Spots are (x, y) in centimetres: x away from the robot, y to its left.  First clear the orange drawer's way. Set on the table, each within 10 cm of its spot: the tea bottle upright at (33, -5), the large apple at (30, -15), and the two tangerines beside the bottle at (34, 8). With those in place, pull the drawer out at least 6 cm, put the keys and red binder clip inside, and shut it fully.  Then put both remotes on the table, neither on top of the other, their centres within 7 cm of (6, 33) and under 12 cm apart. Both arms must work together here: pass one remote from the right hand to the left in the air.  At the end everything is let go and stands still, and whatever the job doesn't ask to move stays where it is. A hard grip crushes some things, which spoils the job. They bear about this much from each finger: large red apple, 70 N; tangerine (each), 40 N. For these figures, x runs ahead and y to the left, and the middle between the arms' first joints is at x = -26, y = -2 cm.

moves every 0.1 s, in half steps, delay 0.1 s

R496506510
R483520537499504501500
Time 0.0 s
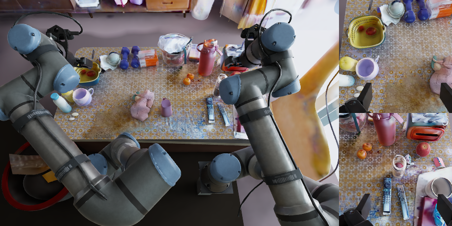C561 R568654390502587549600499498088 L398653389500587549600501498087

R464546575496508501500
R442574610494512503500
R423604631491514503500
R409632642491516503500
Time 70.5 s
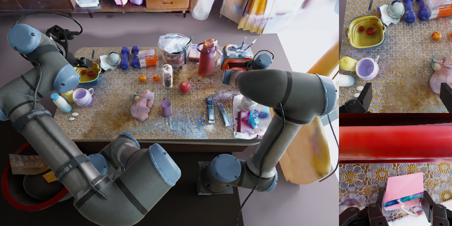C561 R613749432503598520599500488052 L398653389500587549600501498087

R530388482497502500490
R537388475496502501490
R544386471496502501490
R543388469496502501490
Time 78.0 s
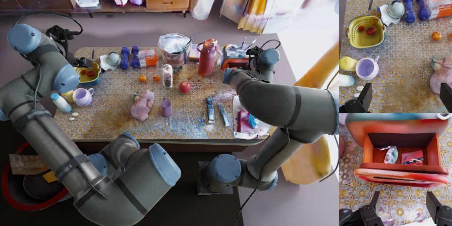C561 R606725439500589547600500499064 L398653389500587549600501498087

R499514499
hold
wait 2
R500504511
R500508523503500500500
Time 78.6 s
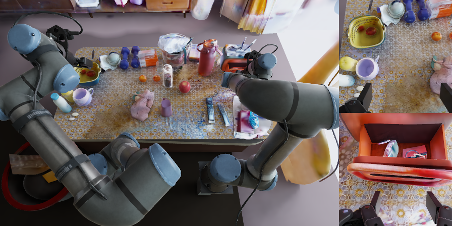C561 R606729439500589546600500499064 L398653389500587549600501498087

R501510533
R501508533
R500506528
R500502528
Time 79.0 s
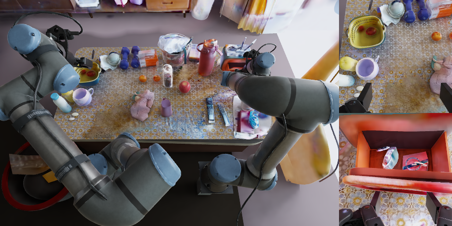C561 R606731444500588547600500499064 L398653389500587549600501498087

R500500528
R500498534
R500500534
R500500534
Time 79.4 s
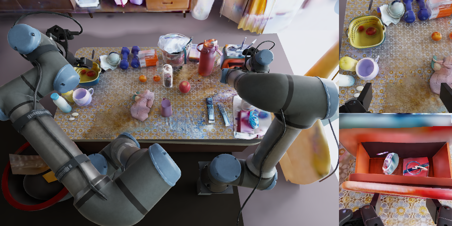C561 R606731449500588547600500499064 L398653389500587549600501498087

R501500533
R501498524
R501498524
R500498528
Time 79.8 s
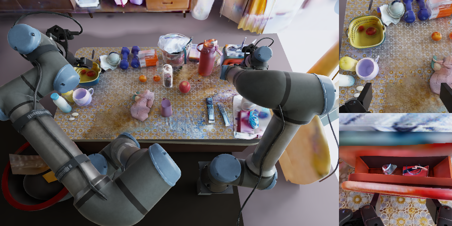C561 R606731455500588547600500499064 L398653389500587549600501498087

R500500534
R500500534
R501500533
R500498534
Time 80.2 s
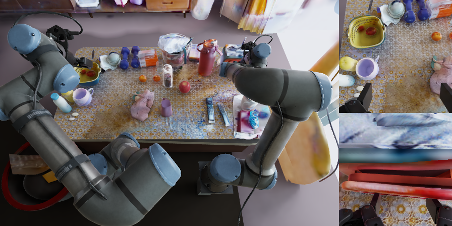C561 R606731460500588547600500499064 L398653389500587549600501498087

R500498525
R500500517
R501500513
R500500511
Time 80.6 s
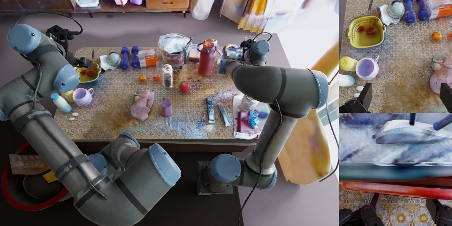C561 R606731464500588547600500499064 L398653389500587549600501498087

R500498508
hold
hold
hold
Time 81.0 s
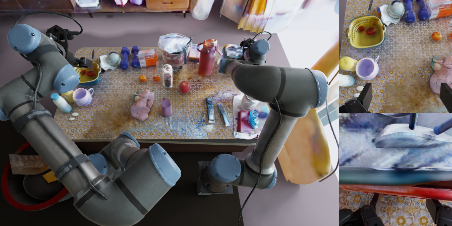C561 R606731465500588547600500499064 L398653389500587549600501498087

hold
R499484487
R499470473
R515442449497498500490
R532428438494498500490
R562420434487496498491
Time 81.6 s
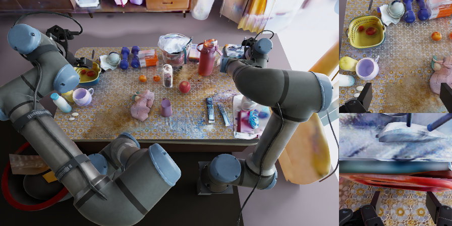C561 R607724460500589546600500500059 L398653389500587549600501498087

R579426440483496500500
R590430449482494498500
R585432450483496500500
R566448461487496498500
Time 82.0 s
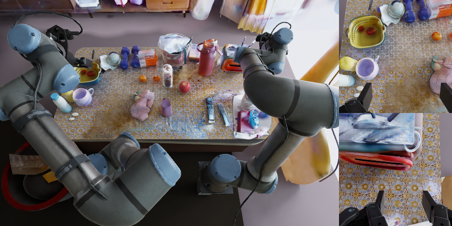C561 R621712449499593537600500503054 L398653389500587549600501498087

R548460472492498500500
R523480486
R510488493
R500496497
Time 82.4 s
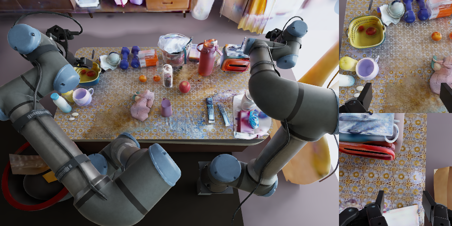C561 R628705445499595532600499504054 L398653389500587549600501498087

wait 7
L503500503
L508502514499500496500
L521508530494502491500
L533512549490502487500
L550518563487502484500
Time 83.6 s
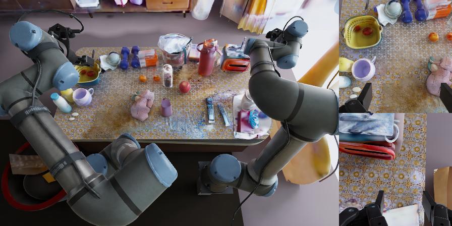C561 R628705445499595532600499504054 L400654393503588547600498497087

L565526579485502484500
L587538589480504483500
L612550598478504483500
L637564601473504484500
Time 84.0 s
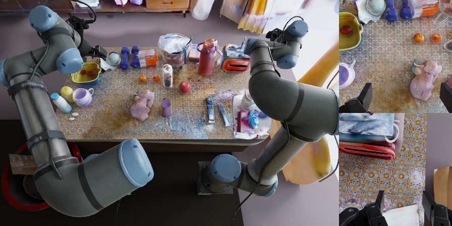C561 R628705445499595532600499504054 L413659407514592537599487496087

L666580598472502488500
L693596589470502493500
L718610572470502495500
L738624550469504500500
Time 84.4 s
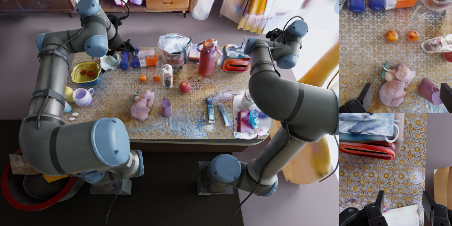C561 R628705445499595532600499504054 L445675424521596520598479498087

L753638524470504504500
L763648495472502508500
L762656465476502512500
L753658435479502515500
